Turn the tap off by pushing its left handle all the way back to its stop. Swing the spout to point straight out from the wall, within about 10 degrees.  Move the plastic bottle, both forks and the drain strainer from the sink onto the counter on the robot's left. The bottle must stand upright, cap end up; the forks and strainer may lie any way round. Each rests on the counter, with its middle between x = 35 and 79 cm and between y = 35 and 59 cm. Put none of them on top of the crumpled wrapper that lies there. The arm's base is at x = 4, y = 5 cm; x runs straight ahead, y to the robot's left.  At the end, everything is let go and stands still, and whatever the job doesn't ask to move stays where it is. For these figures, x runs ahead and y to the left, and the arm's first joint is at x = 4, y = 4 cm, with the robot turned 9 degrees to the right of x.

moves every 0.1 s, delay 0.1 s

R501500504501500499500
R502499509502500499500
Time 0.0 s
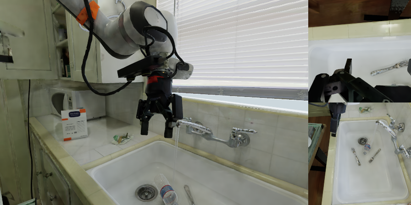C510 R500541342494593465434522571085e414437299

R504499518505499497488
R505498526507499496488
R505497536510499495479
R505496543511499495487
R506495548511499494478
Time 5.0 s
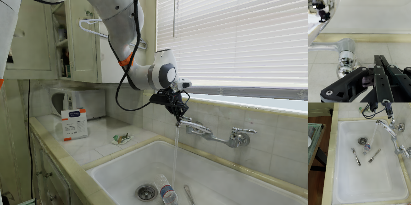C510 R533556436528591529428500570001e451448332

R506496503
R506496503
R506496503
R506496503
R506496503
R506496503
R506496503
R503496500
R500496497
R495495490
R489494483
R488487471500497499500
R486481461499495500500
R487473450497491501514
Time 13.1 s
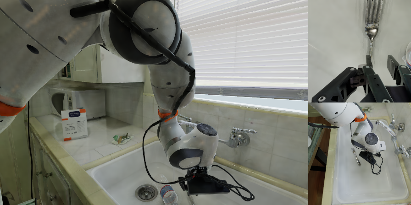C510 R542627395500595531400501497028e488479327

R511525510500503498500
R513525509500503498500
R513523509500502498500
R512522508500502498500
R512521507500502497500
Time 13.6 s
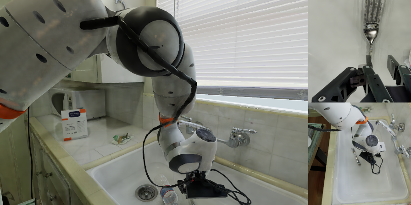C510 R542632397499595532400500497028e489483329

R511521506499502497500
R511521506499502497500
R511519506499502497500
R511516505500502497500
R511513504500502497500
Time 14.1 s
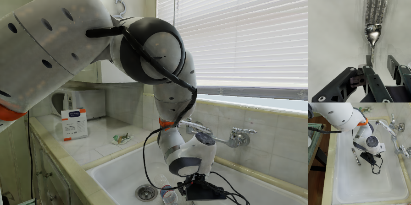C510 R542636399500595532400501497028e490487330

R511512503500502498500
R510511503500502498500
R510511502499502498500
R508510502
R505508501
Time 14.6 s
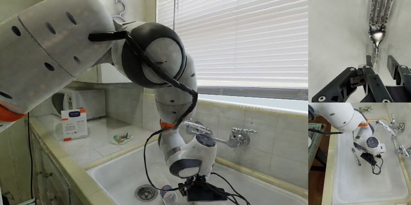C510 R544637399501595532400502498028e491488331

R503504502
hold
hold
R500498498
R499498498
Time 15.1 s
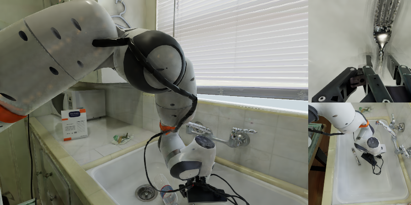C510 R545639400502595531400503499028e491490332

R498498498
R498498499
R498498499
R498498499
R498498499
R498498499
R498498499500500500473
R498499499500500500473
R498499499500500500477
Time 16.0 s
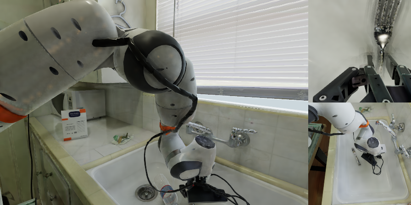C510 R545639400502595531400503499015e491490332

R498498499500500500485
R498499499500500500492
R499499499500500500493
R500499499501500500493
hold
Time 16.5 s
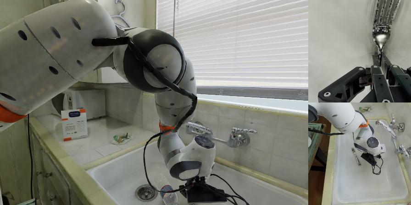C510 R545639399502595531400503499008e491490332

hold
hold
R500499502
R499499502
R499499502
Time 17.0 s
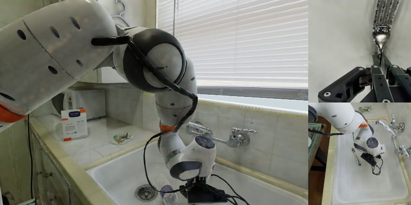C510 R545639399502595531400503500008e491490332

hold
hold
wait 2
R500496498
R500492497
R499484494
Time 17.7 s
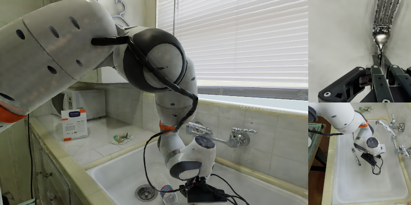C510 R545638399502595532400503500008e491489331

R498477492
R491469489499500500493
R484464486498500500493
R471460483496500499493
R460458481495500499493
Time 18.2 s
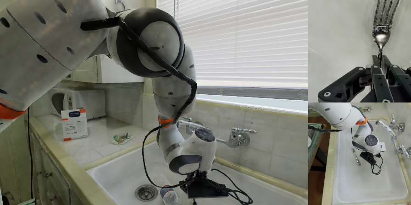C510 R543629396503595531400504498008e487480329

R449455479495501498493
R443452478494502498493
R440449477494503497493
R439447477493503497493
R439446479493502497493
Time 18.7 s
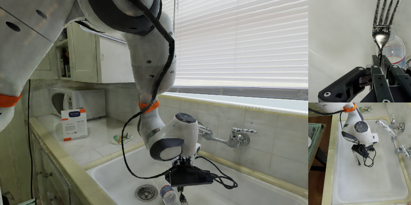C510 R524614390505597526400507496008e474462327

R440446481494501497493
R444449487495499497493
R447452491495498498493
R452458496496497499493
R455462500496496500493
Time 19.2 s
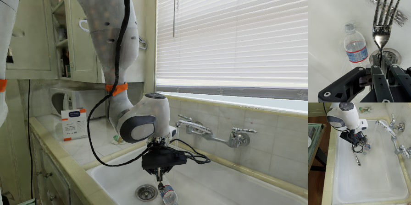C510 R503599386507598520401510489008e453447325

R459465504497494500493
R460467509497493501493
R459468513497492502493
R459469517498492502493
R459470520498491502493
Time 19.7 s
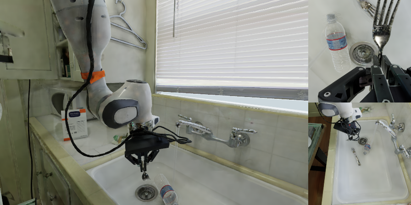C510 R487590387505599516403509476008e437440321

R459471523499490502493
R459472525499489503493
R459473527499488503493
R459474529500487504493
R460474531500487504493
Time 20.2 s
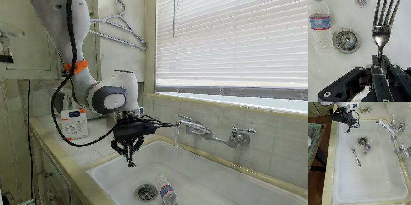C510 R474584393502599514407507463008e428438317

R459475533500487504493
R459475535501487505493
R458477536501487505493
R457478536501487505493
R456481536502488505493
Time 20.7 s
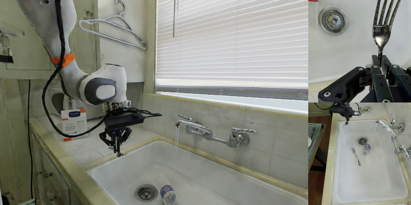C510 R459579401497599512415504447008e422437315

R454483536502488506493
R453485536502489506493
R453488536502490507493
R452492537503492507493
R451496537503493507493
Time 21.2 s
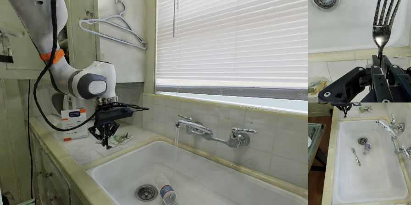C510 R443576409493599513425503434008e420438316

R450502537504495508493
R451506538505496508493
R452510538506498507493
R452513538507500507493
R452514538507501507493
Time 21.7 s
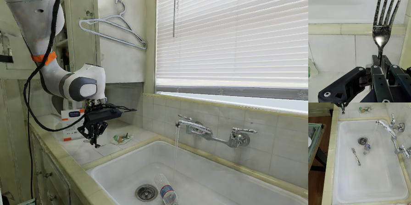C510 R428579416488598516430503429008e422439321

R451515537506503508493
R463510532505503507493
R466511530504504507493
R470511529504504506493
R470511529504504506493
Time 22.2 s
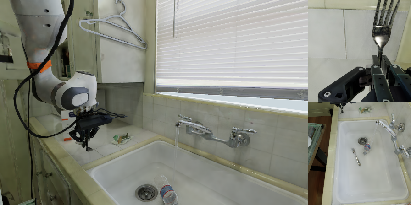C510 R416585422484597520430504428008e426441329

R475508525503503505493
R480509523502503505493
R485509521502503504493
R488510520502503503493
R489510519502503503493
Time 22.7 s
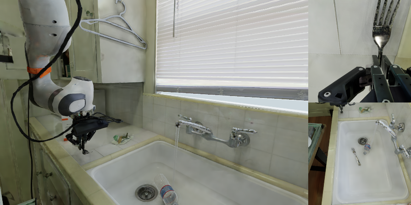C510 R411590424482596523430504429008e429444335

R490509518501503503493
R492509518501503503493
R493509518501503503493
R493508518501503502493
R493506518501503502493
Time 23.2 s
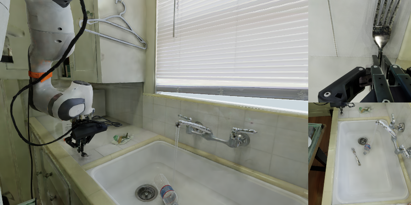C510 R410593424481595523430503429008e431445338

R494503518501503502493
R494500517501503502493
R495499517501503502493
R496499516501503502493
R496499516501503502493
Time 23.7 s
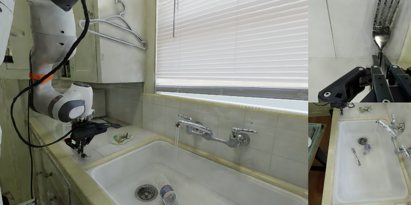C510 R409594425481595523430503429008e431447341

R496500513
R497501509
R498501505
hold
hold
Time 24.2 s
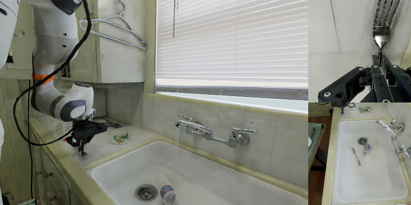C510 R408594429480595524428502431008e432448342

hold
R501499498
R501499498
R501499498
R501499498
R501499498
R501499498
R501499498
R501499498500500499519
R501499498500500499519
R501499498500500499518
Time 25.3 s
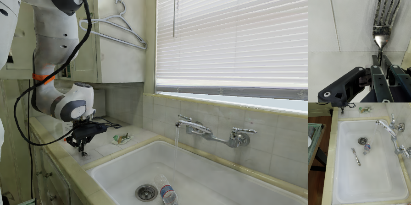C510 R408594429480595525428503430017e432448342

R500498498500500500509
R501494497
R502490496
R505484493499499499500
R508478490498498499500
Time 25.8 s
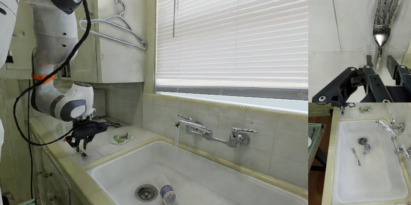C510 R409593429481595525428504430026e431447341

R518480483494494496500
R527482477491491493500
R536490473488488490500
R541497471487487489500
R542503471488489491500
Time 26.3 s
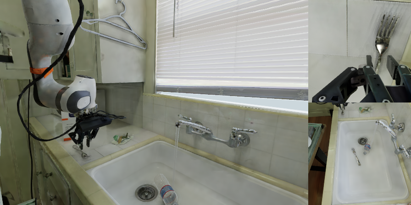C510 R417588424486598517435504424026e429443334

R540507472490491493500
R538509473492493495500
R539511473493493496500
R540512473494494497500
R541512473495494498500
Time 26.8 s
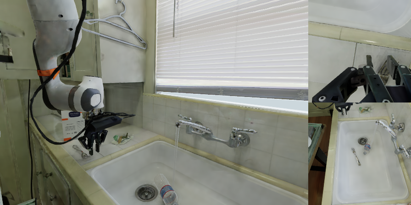C510 R432591415495600507442503419026e430442331

R541513473496495499500
R540514473497495499500
R540515475498495500500
R539516476499496500500
R539517478499496500500
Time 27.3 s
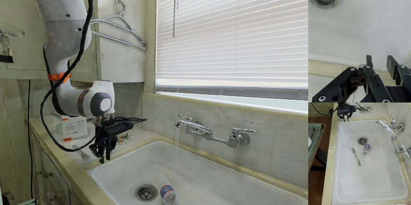C510 R449595404498600502444501417026e434442330

R539519479500496500500
R538521480499496501500
R538523480499496501500
R538524480499495501500
R539525480499495501500
